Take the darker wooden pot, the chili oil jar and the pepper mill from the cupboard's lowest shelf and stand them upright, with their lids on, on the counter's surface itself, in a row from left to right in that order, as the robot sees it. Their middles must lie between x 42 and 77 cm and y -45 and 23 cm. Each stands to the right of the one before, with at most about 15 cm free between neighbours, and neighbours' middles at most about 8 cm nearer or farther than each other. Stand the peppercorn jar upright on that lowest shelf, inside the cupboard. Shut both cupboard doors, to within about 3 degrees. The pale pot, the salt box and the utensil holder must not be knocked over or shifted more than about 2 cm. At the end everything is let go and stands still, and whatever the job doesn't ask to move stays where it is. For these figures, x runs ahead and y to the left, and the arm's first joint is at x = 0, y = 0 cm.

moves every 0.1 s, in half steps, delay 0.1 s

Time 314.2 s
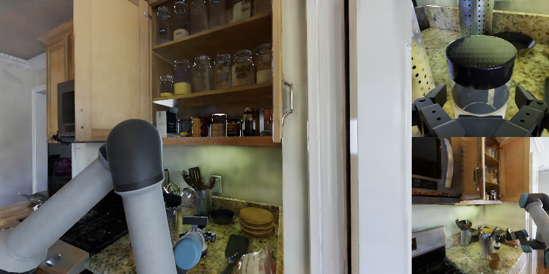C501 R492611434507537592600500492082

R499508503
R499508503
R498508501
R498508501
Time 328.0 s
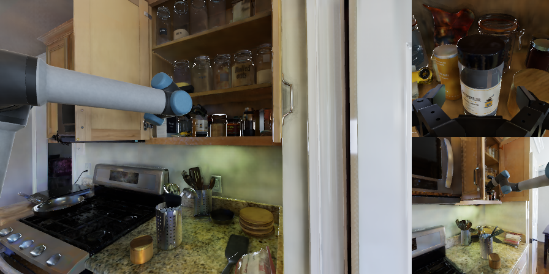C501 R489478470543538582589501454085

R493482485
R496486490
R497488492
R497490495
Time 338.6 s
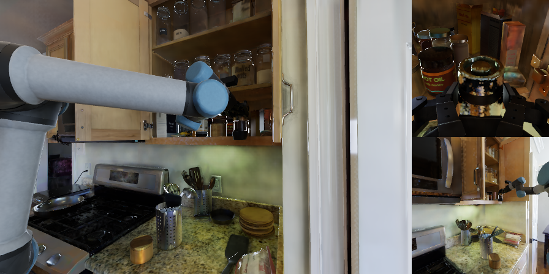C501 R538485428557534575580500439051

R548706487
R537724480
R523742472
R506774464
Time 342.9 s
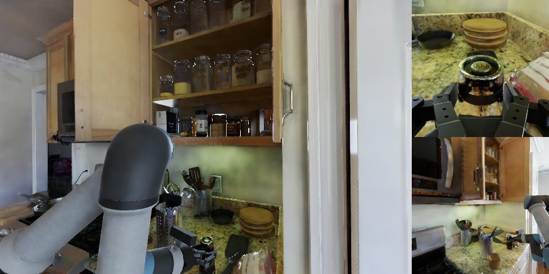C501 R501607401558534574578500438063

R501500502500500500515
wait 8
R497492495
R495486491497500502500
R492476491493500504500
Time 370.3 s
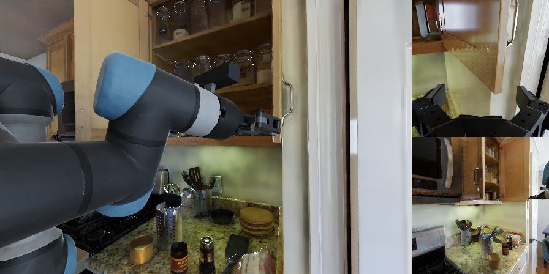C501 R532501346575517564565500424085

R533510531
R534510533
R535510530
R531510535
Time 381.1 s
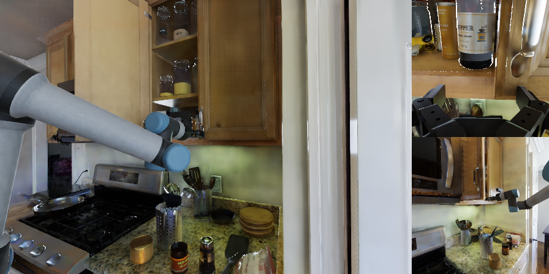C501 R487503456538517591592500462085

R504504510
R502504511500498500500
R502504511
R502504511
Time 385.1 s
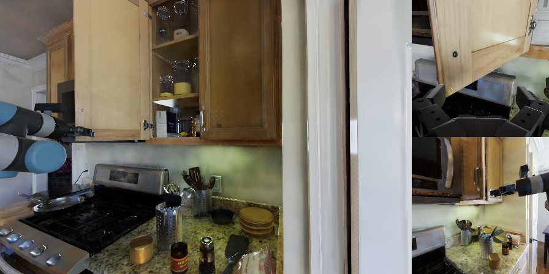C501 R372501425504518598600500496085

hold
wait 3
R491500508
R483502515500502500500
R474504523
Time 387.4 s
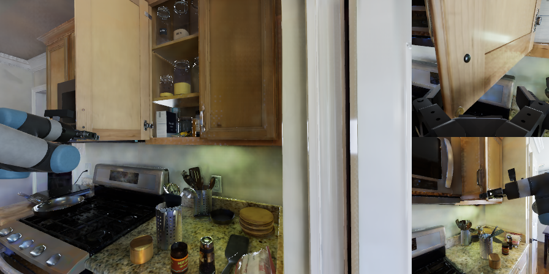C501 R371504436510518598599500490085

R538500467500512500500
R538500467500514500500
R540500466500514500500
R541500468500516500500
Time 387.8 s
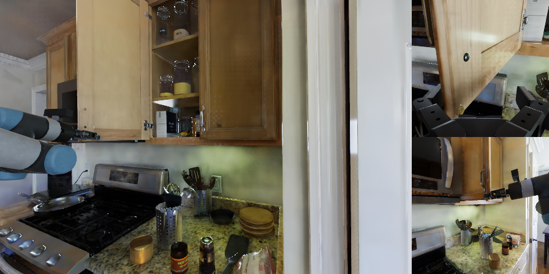C501 R375504432515518597599500485085

R541500468500516500500
R541500468500516500500
R541500468500518500500
R541500468500518500500
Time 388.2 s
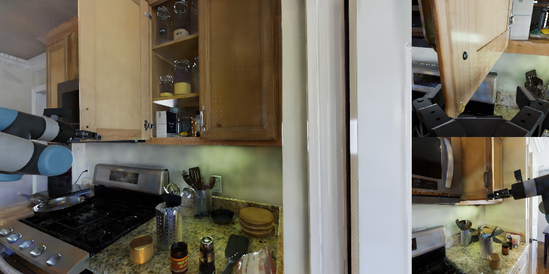C501 R380504428521518596598500479085

R542500469500518500500
R542500469500518500500
R543500471500518500500
R543500471500518500500
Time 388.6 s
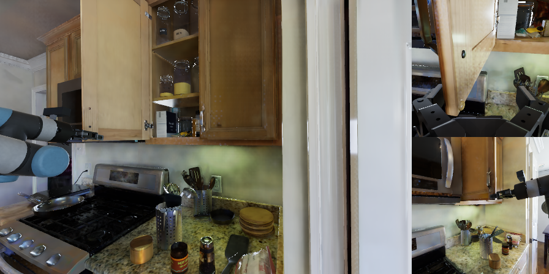C501 R385504424528518595596500472085

R543500471500518500500
R543500471500518500500
R546500472500518500500
R546500472500520500500
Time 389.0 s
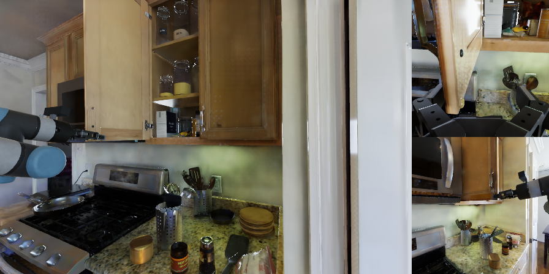C501 R389504421534518592594500465085

R545500474500520500500
R545500474500520500500
R546500476500520500500
R548500475500520500500
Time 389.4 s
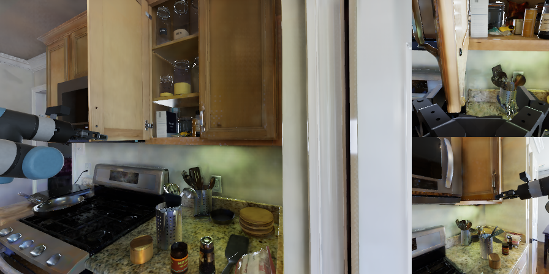C501 R395504418541518589591500458085

R546500476500518500500
R547500478500518500500
R548500479500518500500
R548500479500518500500
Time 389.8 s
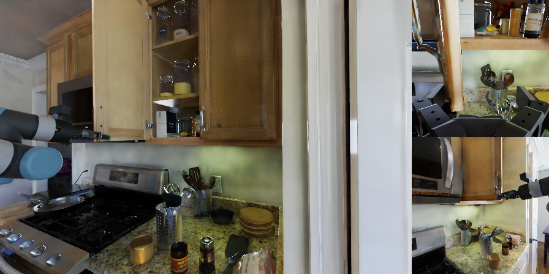C501 R400504415548518586587500451085

R548500479500516500500
R549500481500516500500
R551500483500514500500
R552500485500514500500
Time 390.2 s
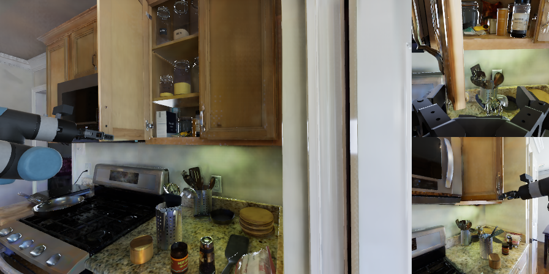C501 R406504413554518582584500445085

R550500486500514500500
R549500488500514500500
R549500488500512500500
R550500490500512500500
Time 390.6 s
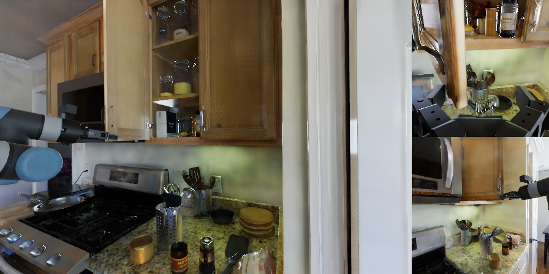C501 R412504411558517579581500441085

R550500490500510500500
R551500492500510500500
R550500493500510500500
R551500494500508500500
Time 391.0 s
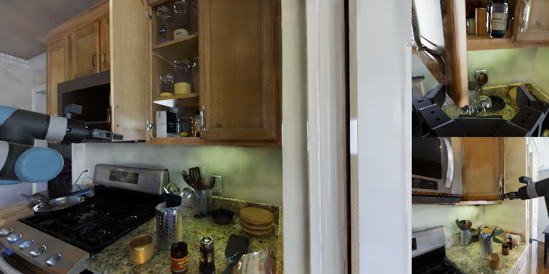C501 R417504410562517577578500437085

R551500494500508500500
R550500497500506500500
R550500497500506500500
R551500499
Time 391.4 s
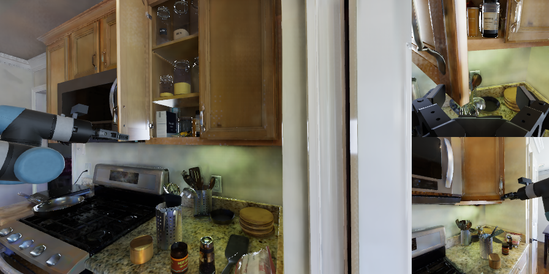C501 R423504409564518575576500435085

R549500500499506498500
R550500502
R552500503
R551498506
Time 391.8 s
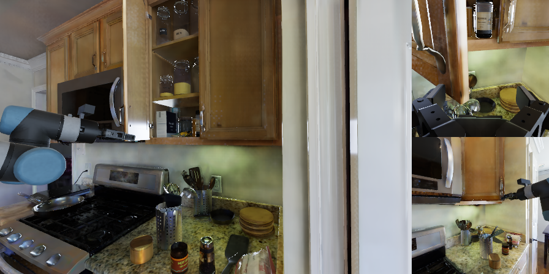C501 R429504409566518573574500433085

R551496506
R550496509
R550496509
R551496511
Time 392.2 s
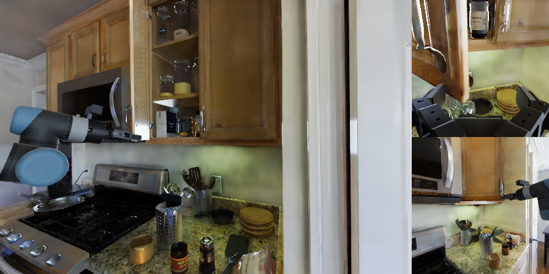C501 R435504410566518573574500433085

R551496511
R551496511502498499500
R551496513
R551496513
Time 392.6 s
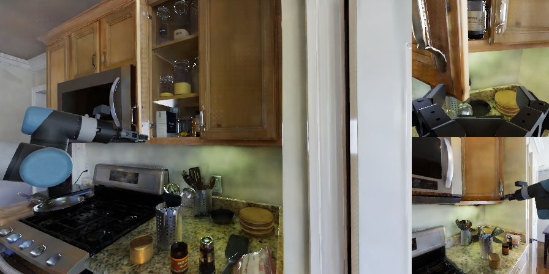C501 R441504411566518573574500433085

R551496513
R549496514500498500500
R550494516
R550494516500496500500
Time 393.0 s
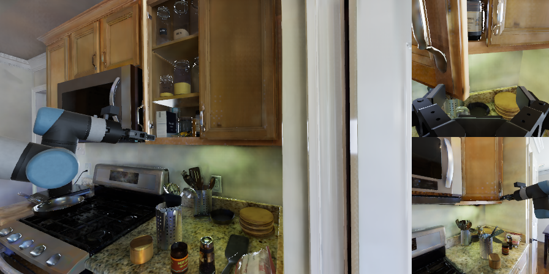C501 R446504413566517573575500433085

R548494517
R549496519
R549496519
R548496520500496500500
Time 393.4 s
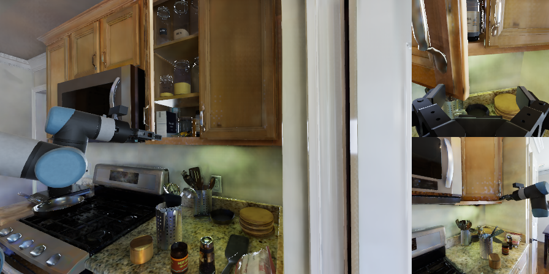C501 R452504415564518574575500434085

R548496520
R547496523
R547496523501496497500
R547496523
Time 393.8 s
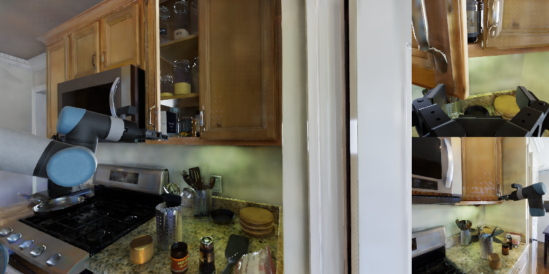C501 R457504417563518575576501435085

R547496523
R545496524499496498500
R546496525
R546496525500496500500
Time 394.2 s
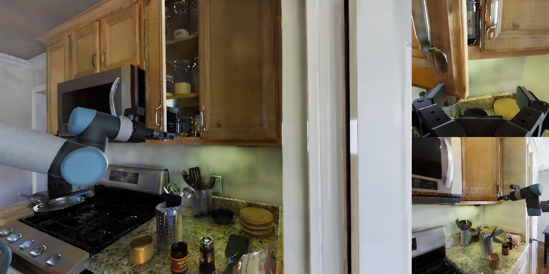C501 R462504420562518576577500437085

R545496526
R545496526500496500500
R544496529
R544496529502496499500
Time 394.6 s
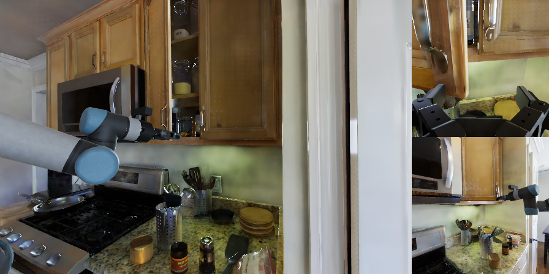C501 R467504423561518577578500438085

R544496529502494499500
R542496530
R542496530
R542496530499494498500
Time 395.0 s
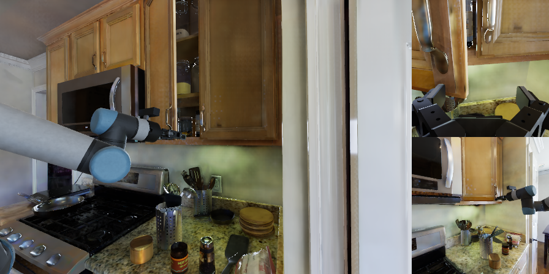C501 R472504426560518578580501439085

R541498531
R542498533
R540498534500494500500
R540498534
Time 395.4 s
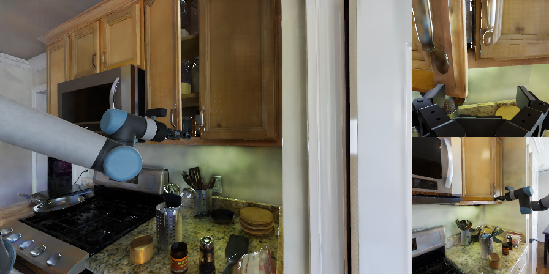C501 R476504430558518580581500441085

R538496535
R538496535500496500500
R538496535502496499500
R538498538501494497500
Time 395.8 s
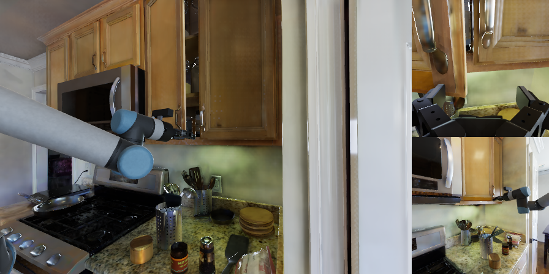C501 R481504434556518581582501443085

R535498537
R534498540499494498500
R534498540
R532498541500494500500
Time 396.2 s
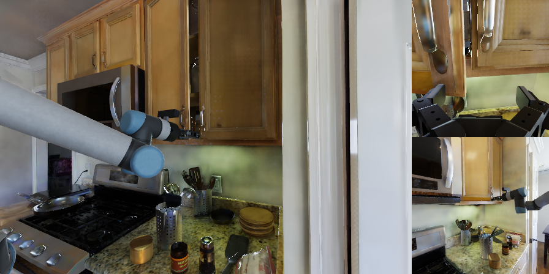C501 R485504438555517582583500444085

R531498539
R524498532
R522500529
R521500527
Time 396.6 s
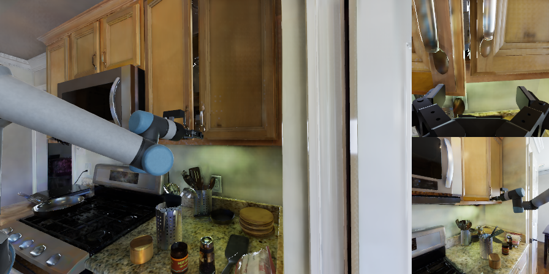C501 R488504443553518583584500446085

R520500528500498500500
R520500528
R520500528
R519500526500498500500
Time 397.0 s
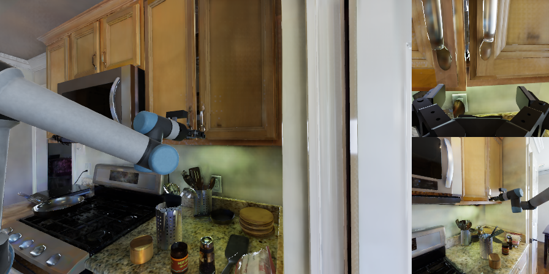C501 R490504446553517583585500447085

R516500523
R514500519
R513500518
R513500518500498500500
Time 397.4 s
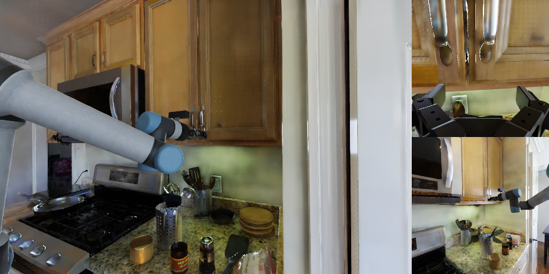C501 R492504448552517584585500447085

R512500516
R511500514
R511500514
R510500513
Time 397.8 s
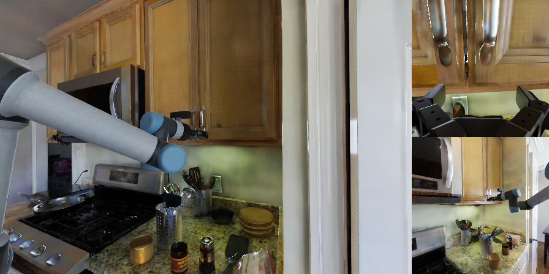C501 R493504450551517584585500448085

R510500513
R509500511
R508500509
R508500509
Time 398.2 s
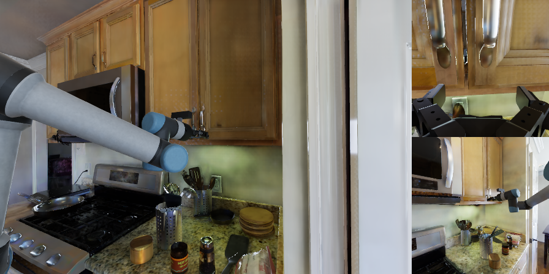C501 R494504451551517584585500448085

R508500509500498500500
R508500509
R508500509
R508500509
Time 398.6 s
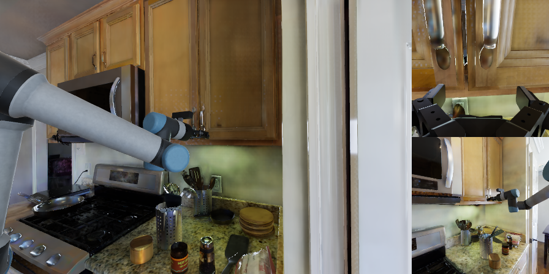C501 R494504452551517584586500448085

R508500509
R508500509
R508500509
R507500507
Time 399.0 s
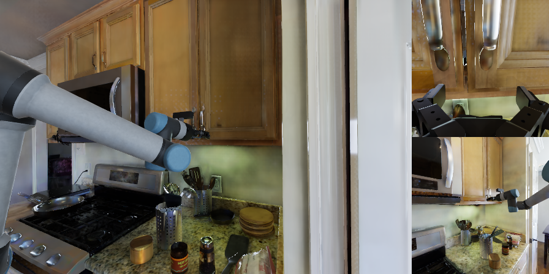C501 R495504453550517585586500449085

R506500506
R505500504
R504500502
R504500502
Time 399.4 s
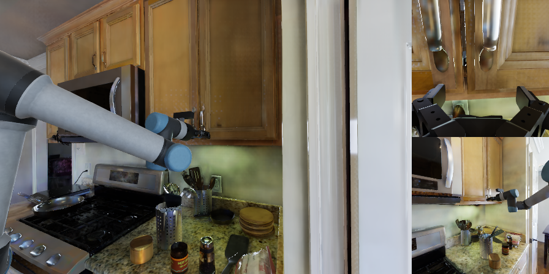C501 R495504454550517585586500449085

hold
hold
hold
hold
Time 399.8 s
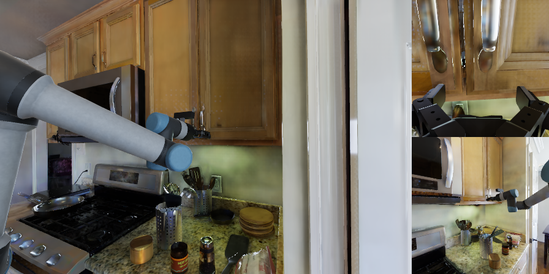C501 R496504454550517585586500449085

hold
R489498471
R465496413
R437496360
R428498349
R439500378
R457502419
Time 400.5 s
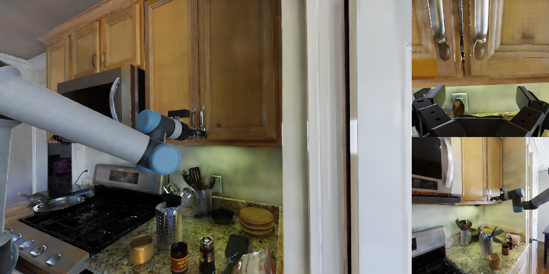C501 R491504441550518585586500449085

R474502455
R485500476
R491498489
R494498494
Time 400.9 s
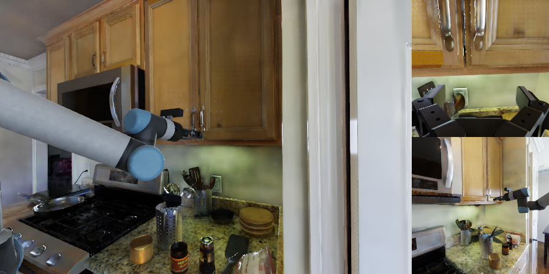C501 R487504434550518585586500449085

hold
hold
hold
R502500503
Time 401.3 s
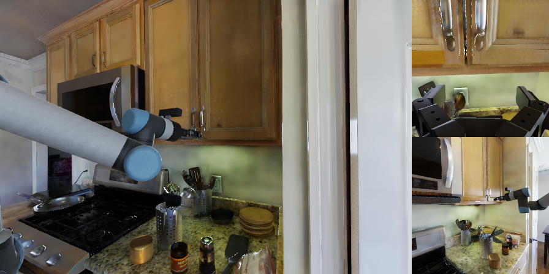C501 R486504433550517585586500449085

R502500503
R502500503
R504500502
hold
